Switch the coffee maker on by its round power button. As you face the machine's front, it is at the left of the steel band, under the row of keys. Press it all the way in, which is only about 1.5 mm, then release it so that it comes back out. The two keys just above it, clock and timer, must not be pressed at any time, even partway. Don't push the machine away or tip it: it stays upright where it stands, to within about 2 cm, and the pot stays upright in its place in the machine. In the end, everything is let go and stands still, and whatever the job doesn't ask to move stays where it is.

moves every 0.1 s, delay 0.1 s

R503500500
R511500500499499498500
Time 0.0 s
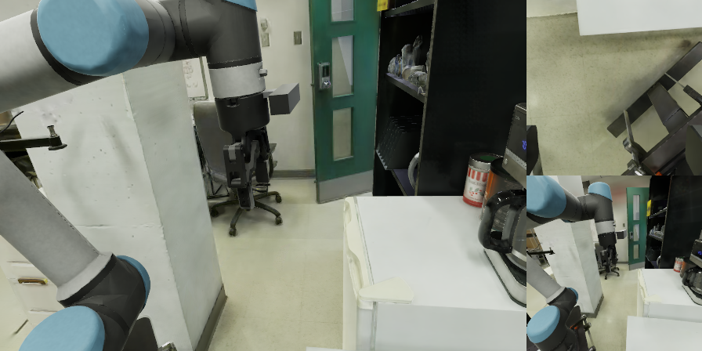C523 R490561366503600500475501403085

R525499501498498495500
R541498502497497492500
R558498504496496489500
R575497507496495486500
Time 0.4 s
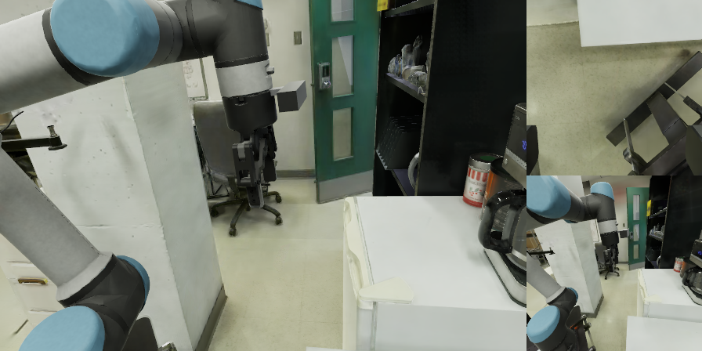C523 R496560366507600499476501403085

R589497510495494483500
R602498515494493480500
R611498520494493478500
R617500526494492476500
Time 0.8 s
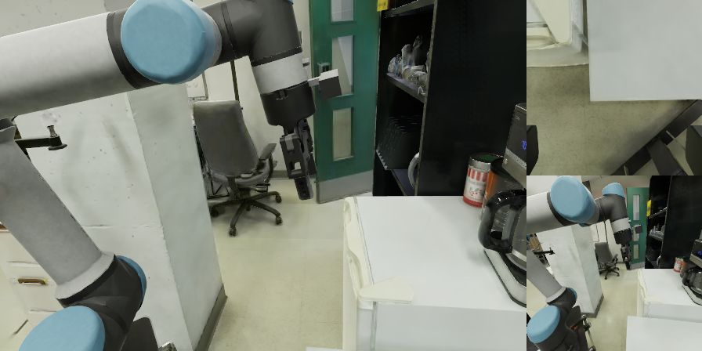C523 R516560368520598496481500402085

R621501532494492474500
R621503538494493473500
R619505544495493472500
R614507549496494471500
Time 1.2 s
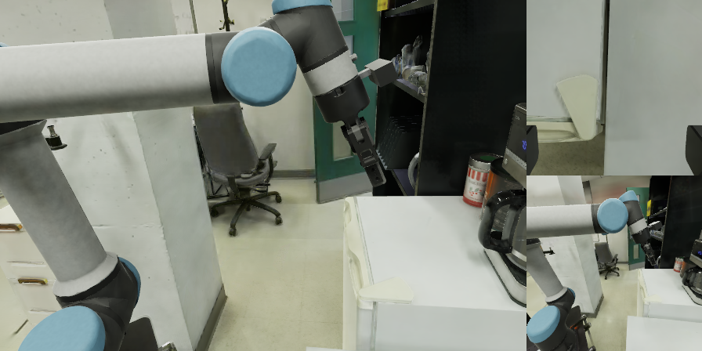C523 R545560375541591493487498401085

R607509553497494471500
R598511555497494472500
R588513557498495473500
R578515556499495475500
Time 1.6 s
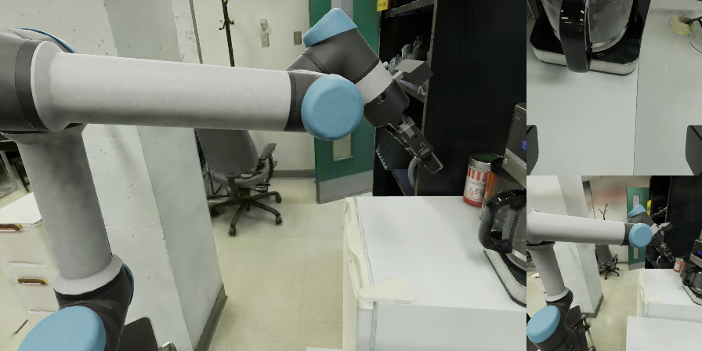C523 R571561387562578493491498400085

R566516554499496476500
R555517551500497478500
R545516546500497481500
R535515540501498484500
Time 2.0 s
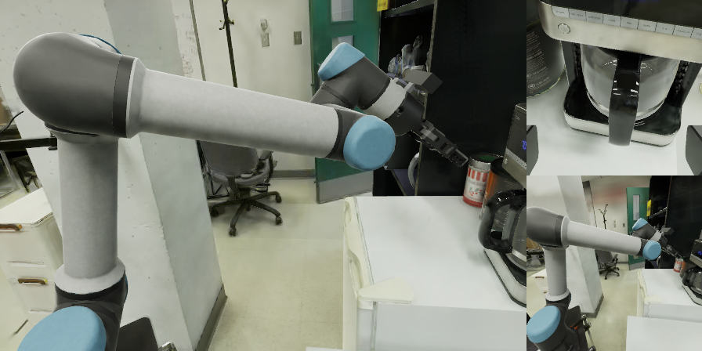C523 R588564399577564495494498400085

R526513532501498487500
R518511524501499491500
R511508516500499494500
R506505509500500497500
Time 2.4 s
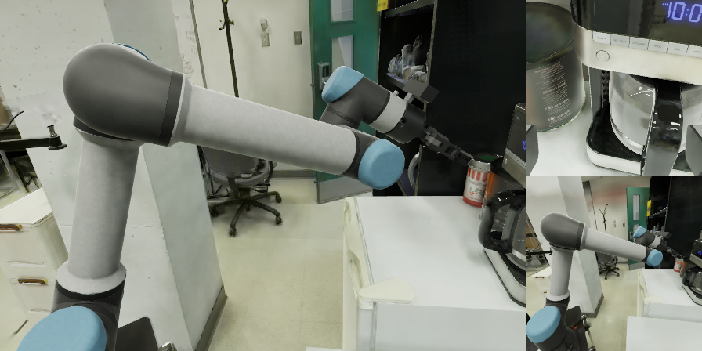C523 R596567407584555496496500400085

R503504505
R501503503
R500502502
R500502502
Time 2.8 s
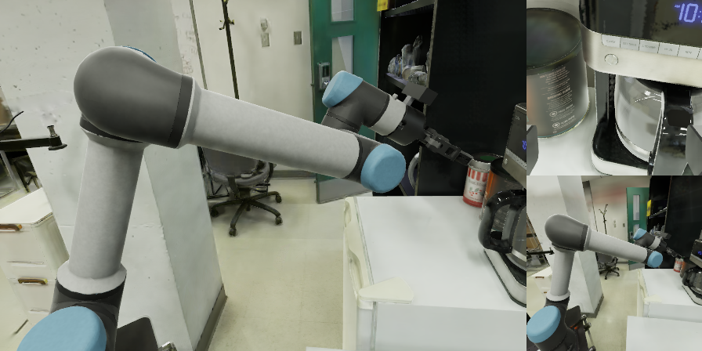C523 R597568409585553496496500400085

hold
hold
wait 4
R505502500500500498460
R511504501500500496460
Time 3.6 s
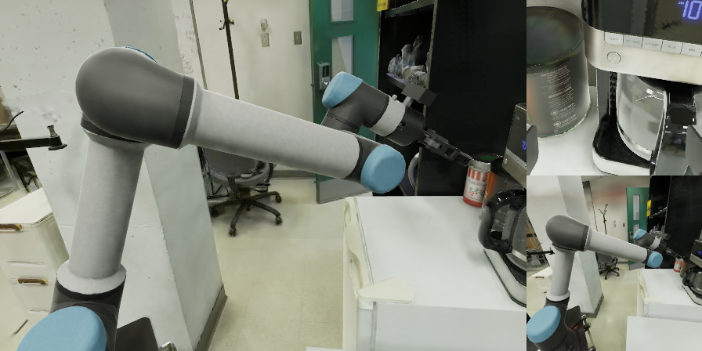C523 R597569409585553496496500400085

R516507502500500494460
R520508502500500492490
R521509502500500491460
R522509501499500492460
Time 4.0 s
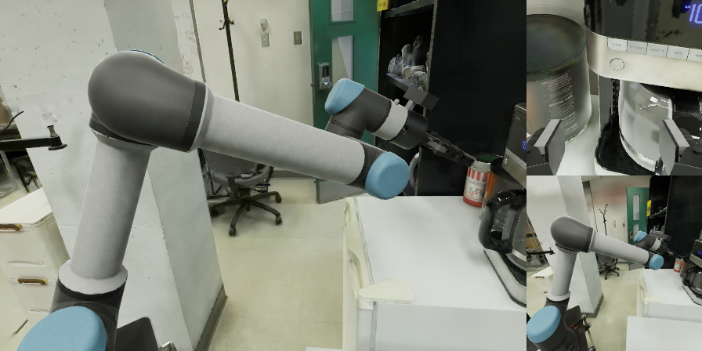C523 R600570410587549496496500400050

R521508501499500492460
R520507500499500493460
R519506499499500494467
R517506499500500495481
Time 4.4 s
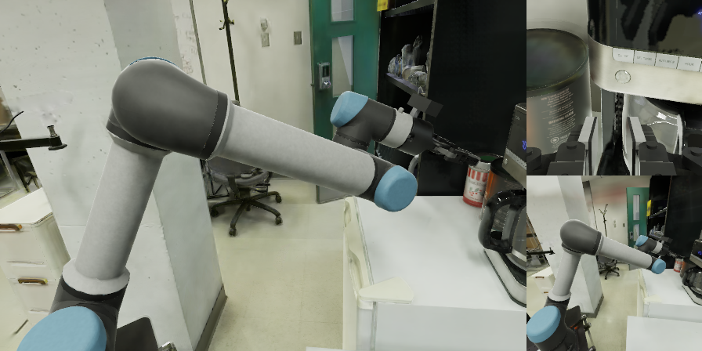C523 R605572411590543496496500400007

R516505499500500496494
R514505499500500496495
R513504498500500497500
R512503498500500497500
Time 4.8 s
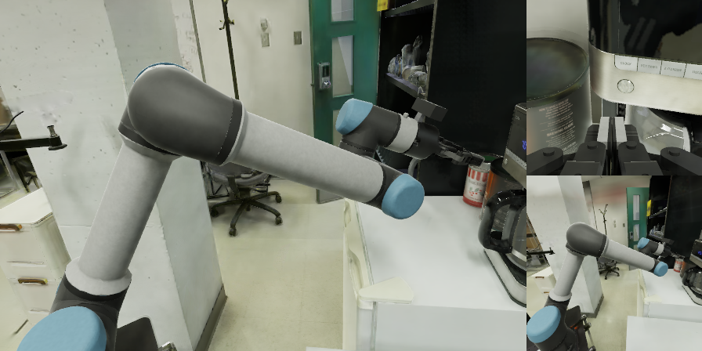C523 R608573411592540497496500400001

R511503498
R510503498
R509502498499500498499
R509502498
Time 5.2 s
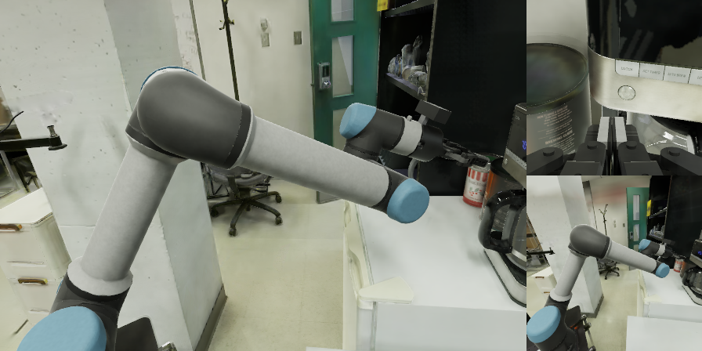C523 R611574411592538497496500400001

R508502498
R507502498
R506501498500500499499
R506501498
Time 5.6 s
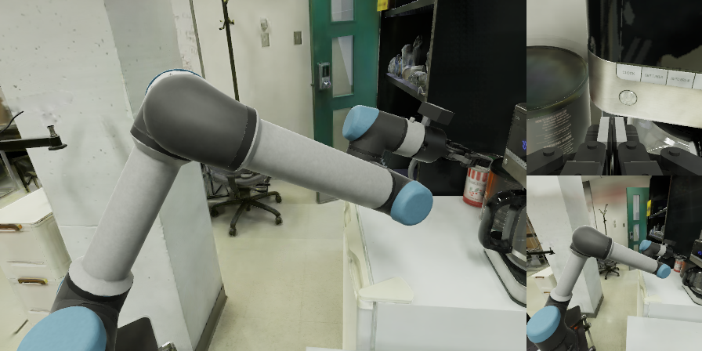C523 R613574411593537497496500400001

R505501498500500499499
R505501498
R505501498500500499499
R505501498
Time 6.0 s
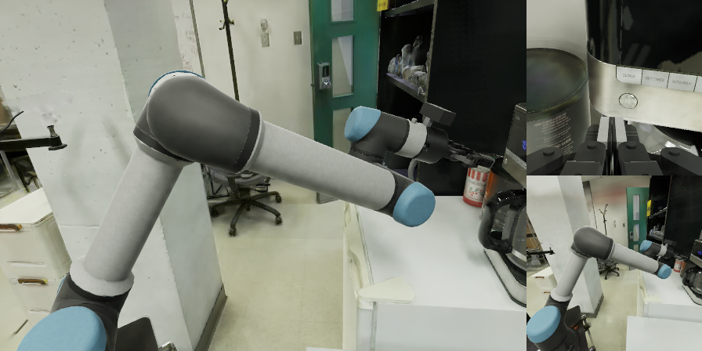C523 R614574411593536497496500400001

R505501498500501499499
R505501498
R505501498500500499499
R505501498
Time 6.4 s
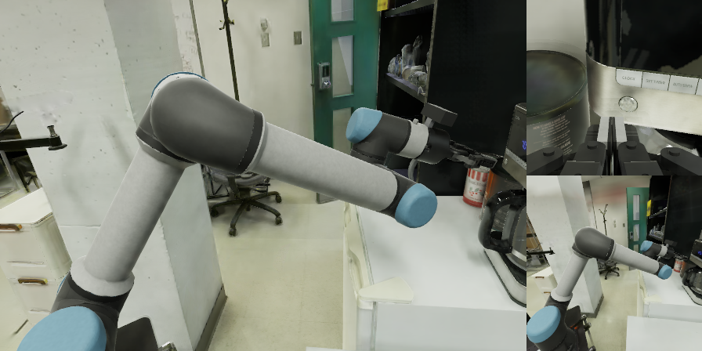C523 R615575411593536496496500400001

R505501498500500499499
R504501498
R503501498
R502501498
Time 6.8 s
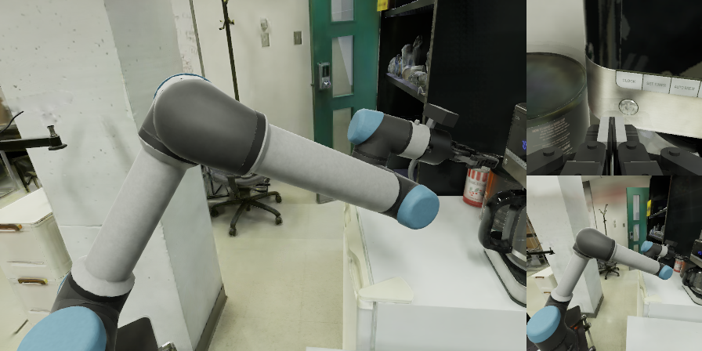C523 R616575411594535497496500400001

R502501498
R501500498
hold
hold
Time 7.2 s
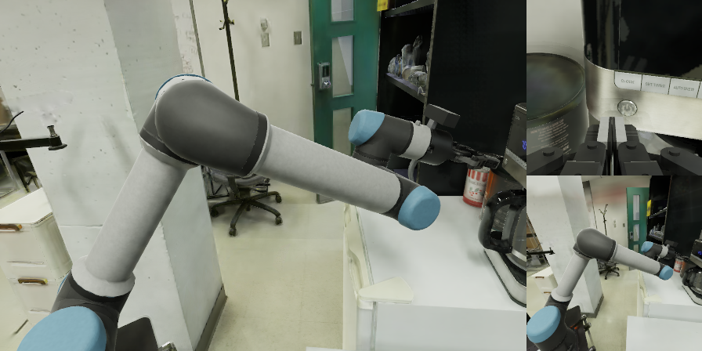C523 R616575411594535496496500400001

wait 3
R500500500
R501500499
hold
R502500499
R503500499
R503500499
R503501499
R503501499
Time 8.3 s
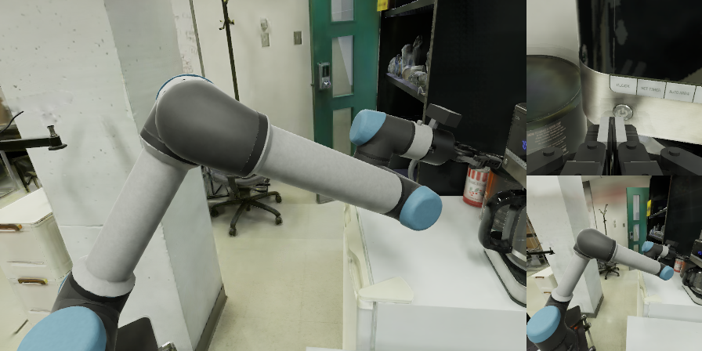C523 R617575410594534496496500400001

R503502499
R503502499
R503502499
R503502499
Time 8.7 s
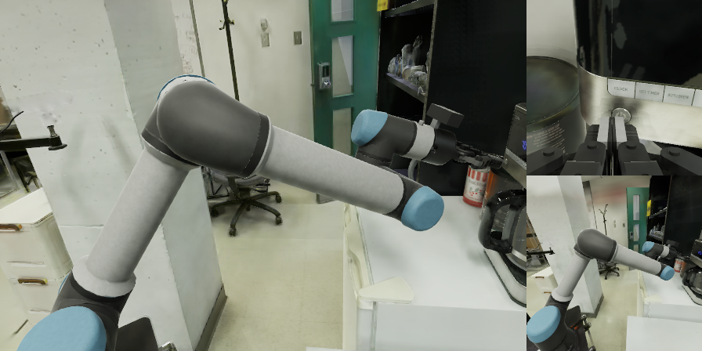C523 R618575410594534496496500400001

R503502500
R503502500
R500500500
hold
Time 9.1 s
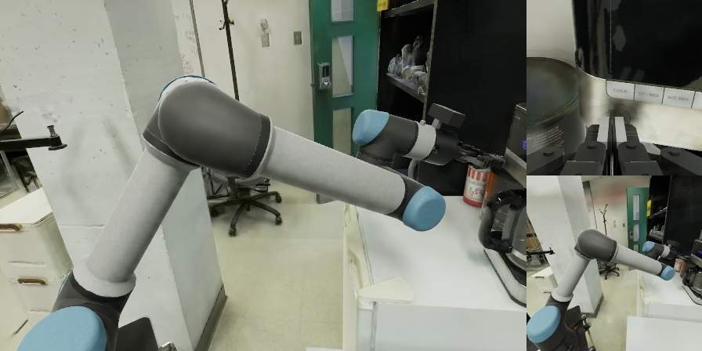C523 R618575410594534496496500400001

hold
R498500500
R497500500
R496499500
R495499500
R494499500
R495499500
R496499500
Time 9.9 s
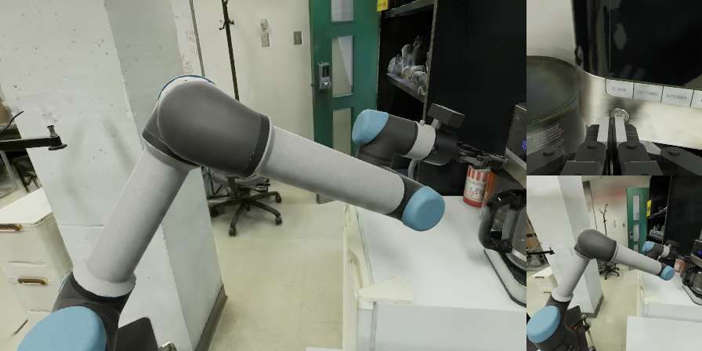C523 R618575409594535496496500400001

R497498501
R497498501
R492497503
R487496504
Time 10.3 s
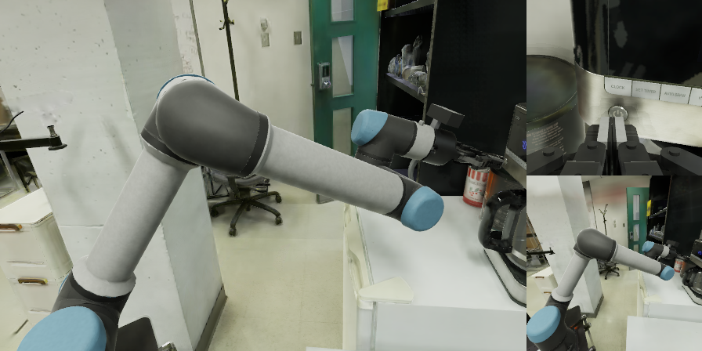C523 R617575409594535496496500400001

R486496505
R474488506
R465479508
R458468509500500499540
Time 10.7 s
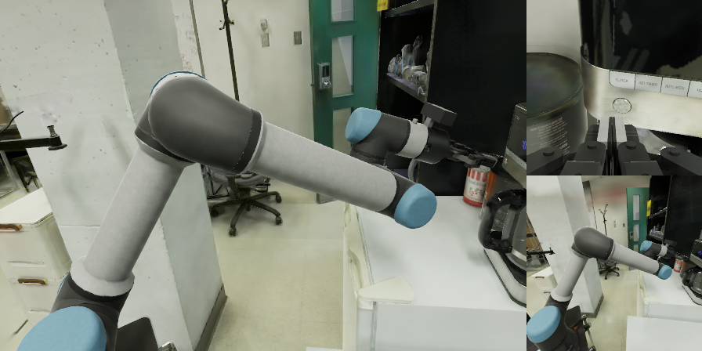C523 R612573410594535496496500400001

R455459509500500499540
R465466507500500499540
R476476505500500500540
R486486503500500500540
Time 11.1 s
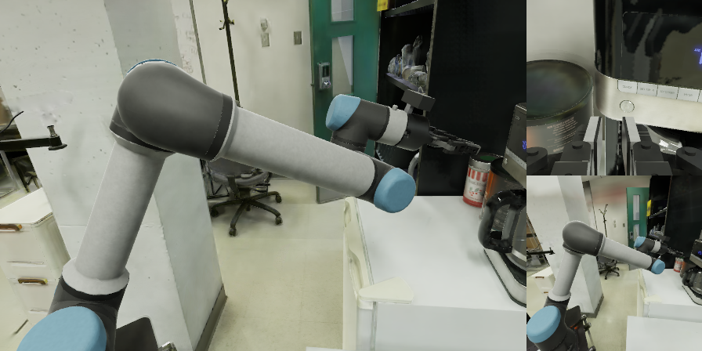C523 R604565412594534496496500400022

R493494502500500500540
R497497501500500500540
R499499501500500500540
R500500501500500500533
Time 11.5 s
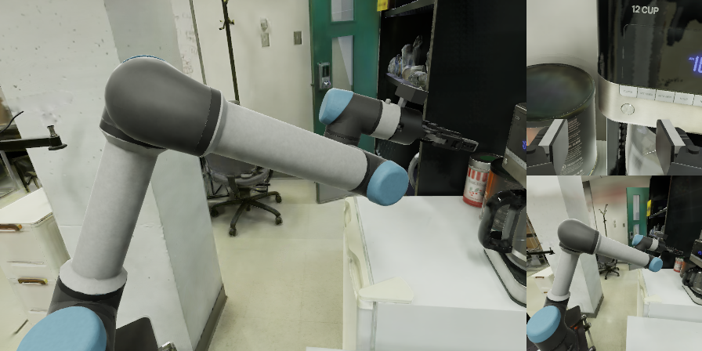C523 R601563413594534496496500400059

R500501500500500500519
R500501500500500500506
hold
hold
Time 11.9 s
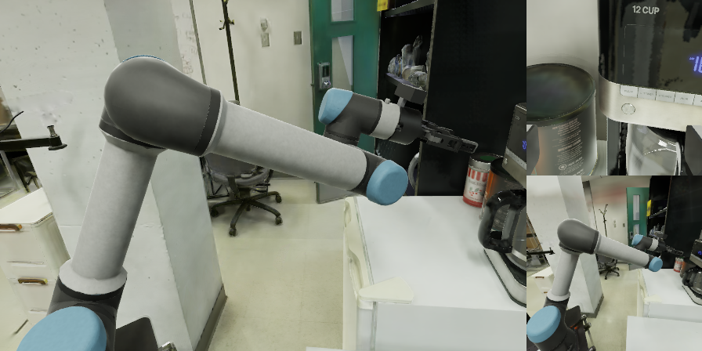C523 R601563413594534496496500400084

hold
hold
hold
hold
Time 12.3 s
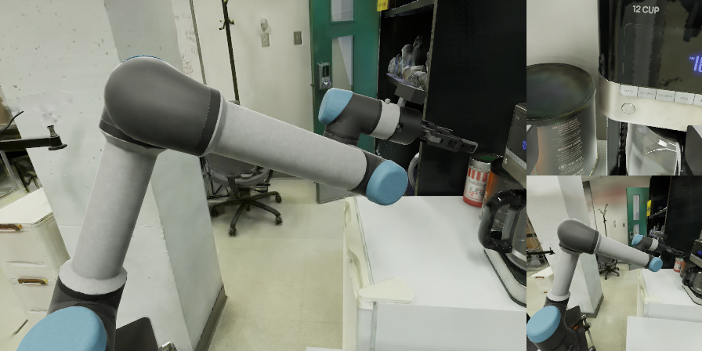C523 R601563413594534496496500400085

hold
hold
hold
hold
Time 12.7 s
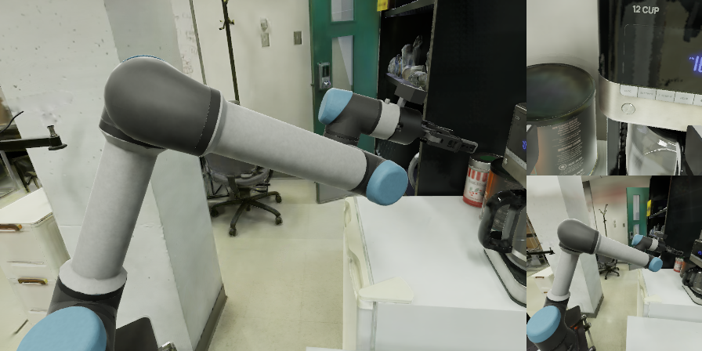C523 R601563413594534496496500400085

hold
hold
hold
hold
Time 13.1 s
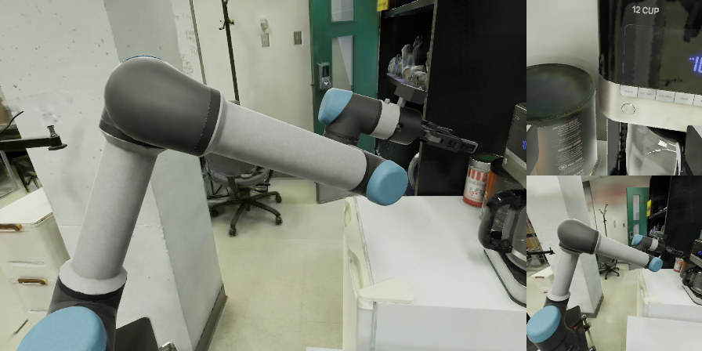C523 R601562413594534496496500400085

done
